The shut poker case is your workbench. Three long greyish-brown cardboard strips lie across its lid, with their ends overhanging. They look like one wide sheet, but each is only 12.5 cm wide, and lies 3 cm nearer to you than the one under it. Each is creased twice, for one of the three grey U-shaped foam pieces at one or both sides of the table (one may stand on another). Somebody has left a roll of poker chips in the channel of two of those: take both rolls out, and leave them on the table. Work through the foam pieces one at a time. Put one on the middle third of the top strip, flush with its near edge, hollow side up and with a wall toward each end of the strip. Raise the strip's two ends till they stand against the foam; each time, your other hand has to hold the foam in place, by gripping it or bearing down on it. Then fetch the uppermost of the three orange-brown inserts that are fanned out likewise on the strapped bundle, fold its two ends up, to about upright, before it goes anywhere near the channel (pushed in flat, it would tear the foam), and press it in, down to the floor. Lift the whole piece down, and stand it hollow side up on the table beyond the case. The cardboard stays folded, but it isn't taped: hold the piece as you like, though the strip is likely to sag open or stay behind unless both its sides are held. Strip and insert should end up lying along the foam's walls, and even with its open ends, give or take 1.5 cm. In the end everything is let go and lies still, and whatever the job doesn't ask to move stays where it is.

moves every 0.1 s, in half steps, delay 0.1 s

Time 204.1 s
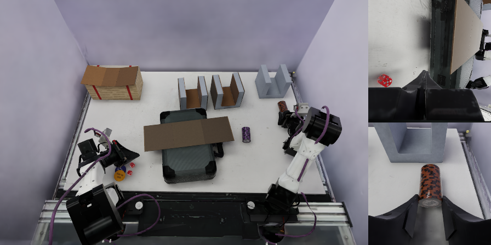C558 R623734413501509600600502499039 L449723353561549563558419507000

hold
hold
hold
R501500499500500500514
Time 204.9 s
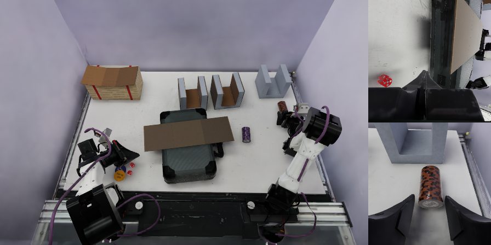C558 R623733413501508600600501499052 L449723353561549563558419507000

R501506499
R501506499
R498492493494500503500
R494480486492500506500
R495466479487500507500
R499444480489502506500
R507424496490502502500
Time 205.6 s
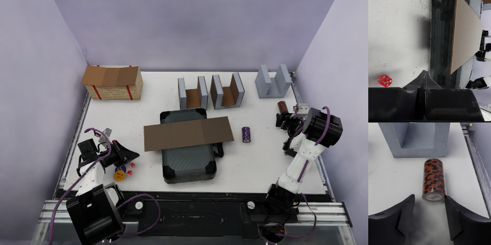C558 R621732410500514599600504499052 L449723353561549563558419507000

R510424504486502500500
R508434524475502501500
R513432545467502499500
R514428563462502497500
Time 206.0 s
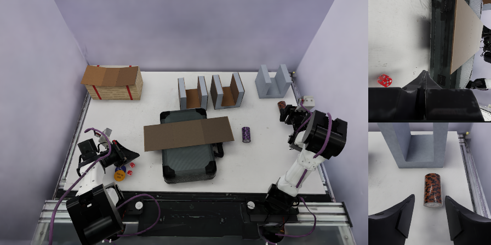C558 R623720412501519598600504499052 L449723353561549563558419507000

R507432565455502498500
R500448561448500500500
R499460557442500503500
R500472555439500503500
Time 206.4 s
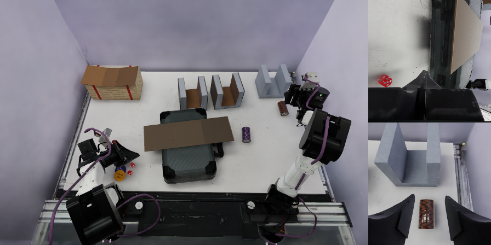C558 R626706426500533594600501500052 L449723353561549563558419507000

R499494557435500502500
R493528548432500505505
R490542537431500506505
R491528538445500503505
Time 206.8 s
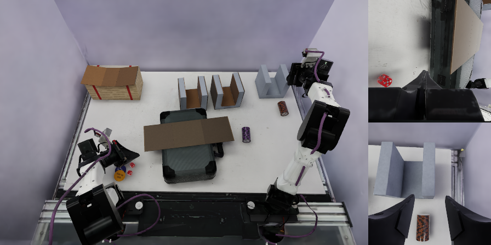C558 R627701441499553585600501500056 L449723353561549563558419507000

R494502547459498500500
R491494524473498499500
R489496500482500499500
R484506476483500500500
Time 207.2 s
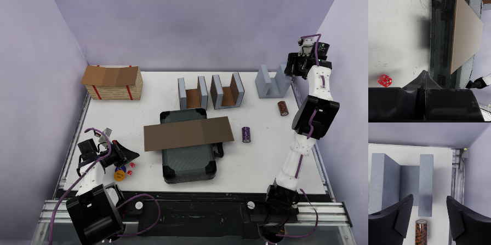C558 R628701449498563577600502501057 L449723353561549563558419507000

R488500481489500500500
R491492489494500497500
R491486495
R493482499
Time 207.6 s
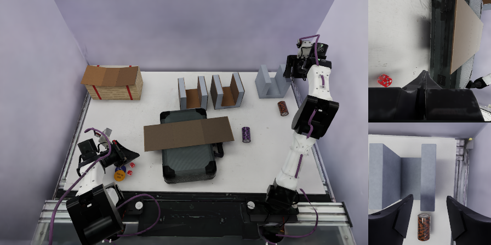C558 R628704446498568574600503500057 L449723353561549563558419507000

R494480500
R497478503
R501482501
R503484500
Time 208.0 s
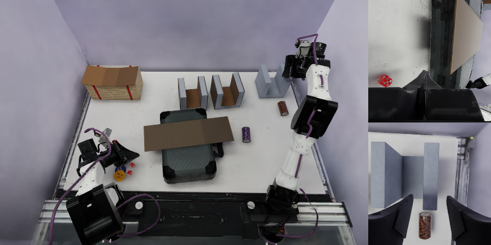C558 R626703446498568573600502501057 L449723353561549563558419507000

R503486500
R503486500
R501486501
R501488501
R501488501
R501488501
R501488501
R501488501
R501490501
R501492501
hold
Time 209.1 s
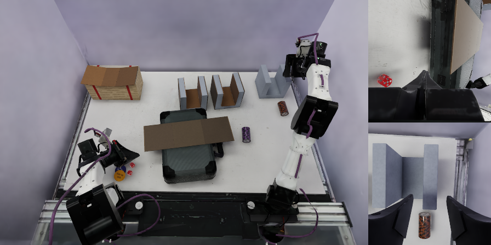C558 R626701447499567574600501501057 L449723353561549563558419507000

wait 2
R501504499
R501504499
R501504499
hold
R501504499
R501504499
R501504499
R503522511503502500500
R505540524506502500500
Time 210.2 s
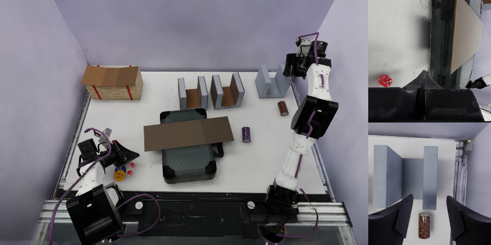C558 R627701447499566575600501501057 L449723353561549563558419507000

R504564525
R501582520
R496590510496502504489
R493590502490502505489
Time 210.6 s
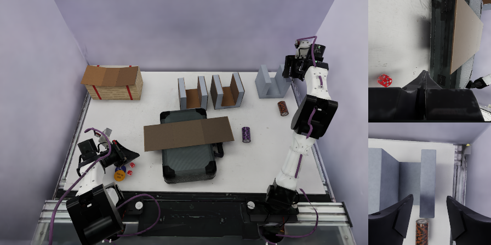C558 R627707449500564577600500501055 L449723353561549563558419507000

R493568502492502506491
R494556503492502506500
R492554500492500506500
R493556499489500506500
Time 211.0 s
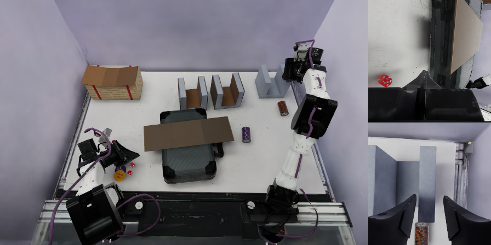C558 R628708450500564577600500500047 L449723353561549563558419507000

R491556497489500506500
R491556497489500506500
R491556497490500505500
R491550497490500505500
R494536497493500504500
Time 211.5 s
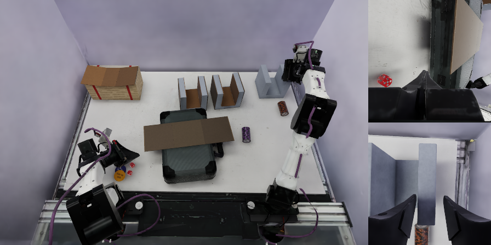C558 R627714449499566575600501500047 L449723353561549563558419507000

R494512500
R494496500
R497490500
R497490500
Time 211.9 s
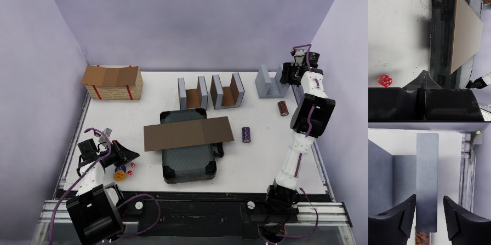C558 R627716449499567574600502500047 L449723353561549563558419507000

R500490500
R501490499
R501490499
R500490500
R500492500
R501492499
R500492500
R500492500501500499470
R500492500501500499470
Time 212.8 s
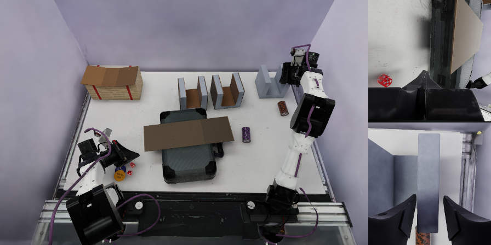C558 R627716449499567574600502500039 L449723353561549563558419507000

R500492500501500499478
R500492500501500499491
R500492500501500499491
R500492500501500499491
R500492500
R500492500
R500492500
R500494500
R500494500
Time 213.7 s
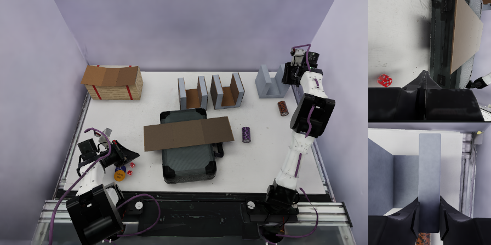C558 R627716449499567574600502500025 L449723353561549563558419507000

R500496500
hold
hold
hold
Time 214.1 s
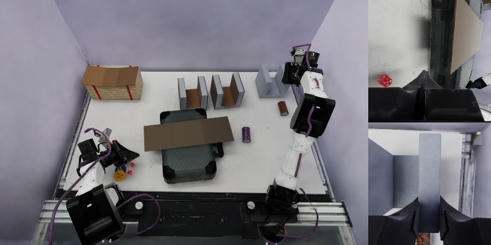C558 R627716449499567574600502500025 L449723353561549563558419507000

hold
R497474486497500500490
R492448471494500503490
R476412444494500503490
R461382425
R445366404
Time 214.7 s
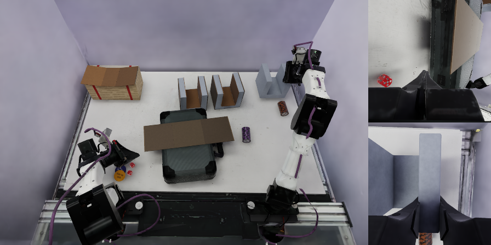C558 R625706444499568573600502499025 L449723353561549563558419507000

R433372393493500502490
R426390389492500503490
R425412390487502505490
R422440390485504505490
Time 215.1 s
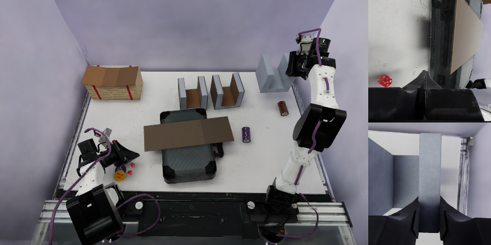C558 R613680429499564577600499502025 L449723353561549563558419507000

R419450396483506506490
R410462403486506506490
R403470408487508505490
R394488411489510503490
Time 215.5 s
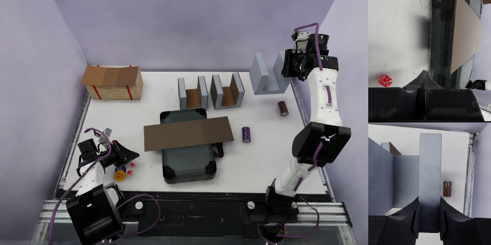C558 R598667414498564577600499503025 L449723353561549563558419507000

R387498415489512503490
R383514420490514505490
R379526424490516505490
R378534425490516502490
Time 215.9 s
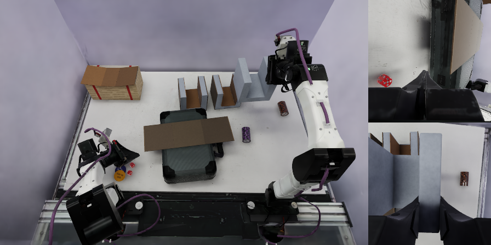C558 R576663399496564577600500505026 L449723353561549563558419507000

R376534430490518502490
R378532431492518500490
R379532433492520500490
R379534435491518497490
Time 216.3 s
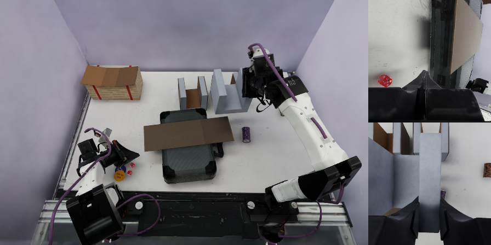C558 R552664386492564576600502509026 L449723353561549563558419507000

R378534437494518497490
R387538448496516496490
R391542463497514497490
R409546480500514497490
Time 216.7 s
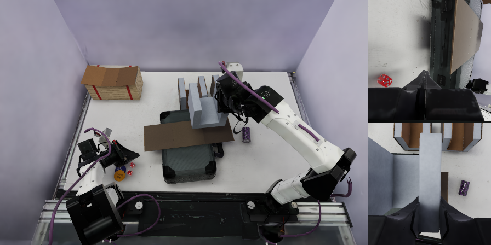C558 R530668373488566575599504512026 L449723353561549563558419507000

R422550489501514499490
R441560499503512500490
R452572507504512498490
R469596506500510492490
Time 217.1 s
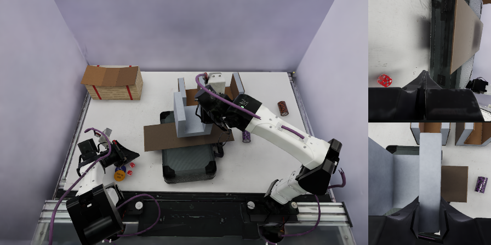C558 R519674368487565575599506513026 L449723353561549563558419507000

R476604502497508486490
R483580506498508487490
R488554513498508490490
R493530519501508493490
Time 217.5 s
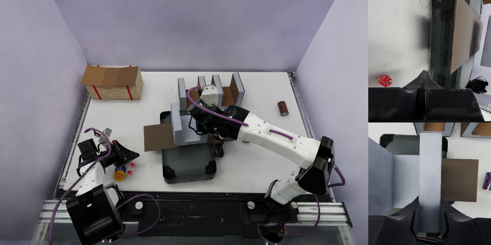C558 R516684366488567573599503513026 L449723353561549563558419507000

R498522520501508493490
R499524518500508492490
R503526517501508490490
R502524516500508492490
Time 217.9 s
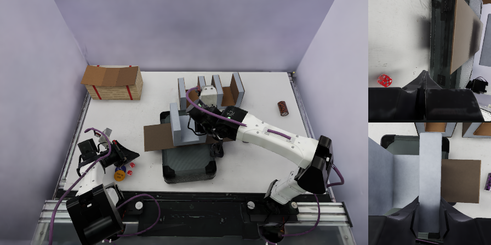C558 R516685367489567574599503512026 L449723353561549563558419507000

R503514511500506494490
R504504507
R504498504
R503496503
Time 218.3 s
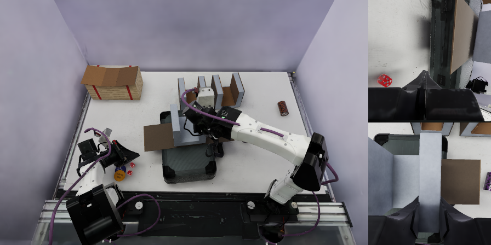C558 R515688368492567574599500510026 L449723353561549563558419507000

R501496501
hold
R499496499
R499496499
R499496499
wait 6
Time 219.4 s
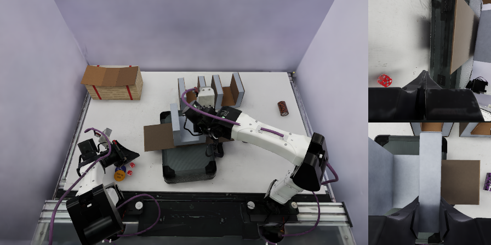C558 R515687368492567574600500510026 L449723353561549563558419507000

hold
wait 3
R497506500 L512498511499492499500
R494512500501498501490 L523496522499486499500
R494518500 L539498523501486499500
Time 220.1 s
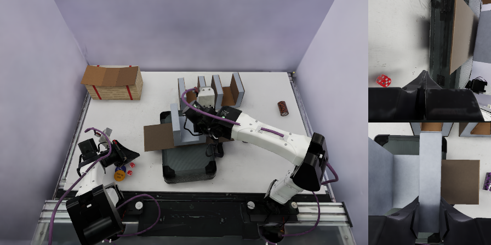C558 R516687368493567574600500510026 L451722354561548563557418506000

R496522499 L546506519500486500500
R500530497 L543514507497490500500
R504534496 L538516500497496500500
R506528497 L517514502497492500500
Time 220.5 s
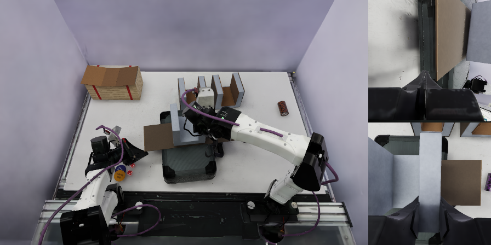C558 R515689368492567574600500510026 L461721353564547561557418503000

R503518497 L502514504499490501500
R501510499 L492512509499488501500
R501508499 L492512506500490503500
R503508497 L492514503500492503500
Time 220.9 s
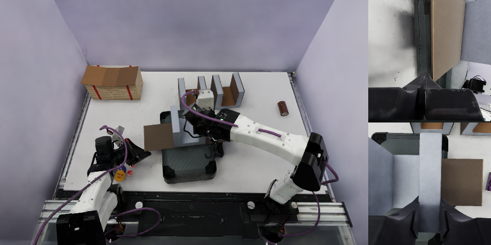C558 R515691368492567574600500510026 L462721354563547562557418504000

R503508497 L492516503500494503500
R504506498 L493512502
R504504498 L497506503
R503504497
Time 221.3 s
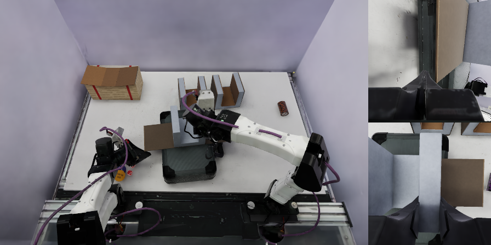C558 R515691368492566574599501510026 L461723354561547563557418506000

R501504499
hold
hold
hold
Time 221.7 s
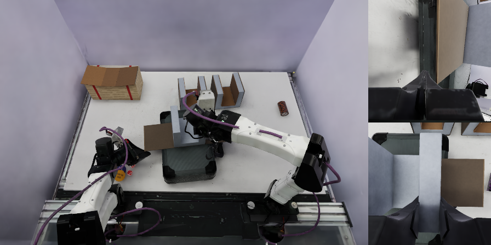C558 R515691368492566574599502510026 L461723354561547564558418506000

L501490490493500499500
L500478483486502498500
L498460484486500498500
L497436494490500499500
L499414507497496500500
L502406513497494500500
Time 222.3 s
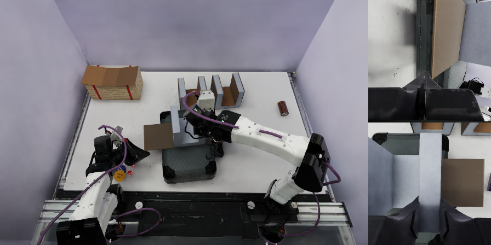C558 R515691368492566574599502510026 L461717353561550562557419509000

L515392528500490500500
L527382542500488500500
L551378557503490500500
L563384570503488497500
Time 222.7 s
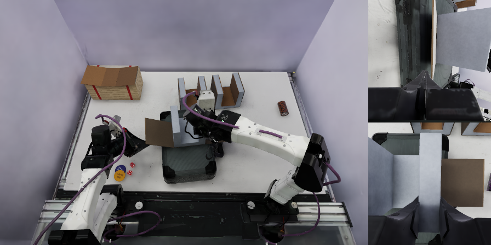C558 R515691368492566574599501510026 L465699358560547565558418506000

L576408572501490499500
L581420574506490497500
L577438559507494498500
L571452545507498498500
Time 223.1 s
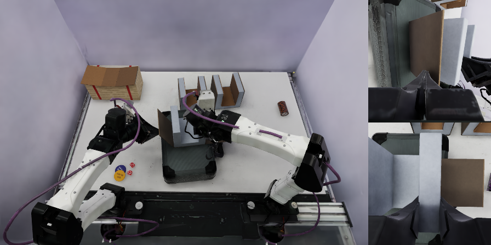C558 R515691368492566574599501510026 L479693365561551560559420509000

L542454531510498495500
L522458526510496495500
L488444524508488521500
L467430524506484547500
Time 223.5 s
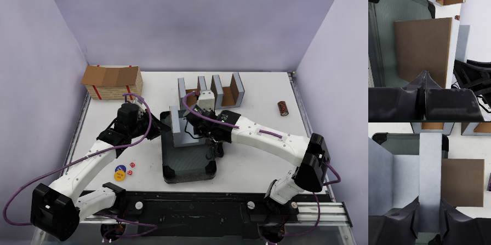C558 R515691368492566574599501510026 L484692367561552560560420509000

L481408532507484548500
L496414527510488542500
L520458522504494528500
L540484519502496516500
